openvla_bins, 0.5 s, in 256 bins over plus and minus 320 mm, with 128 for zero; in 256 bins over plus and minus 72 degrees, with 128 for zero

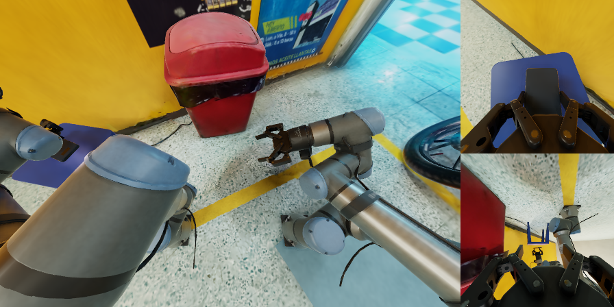R 97 -17 473, -86 22 45, 0 90 -44, 87. L -697 -32 502, -47 22 86, 35 -85 40, 77. Camera 764, 0 -43 -90

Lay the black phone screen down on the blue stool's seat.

128 128 128 128 128 128 255 129 132 137 128 128 128 106
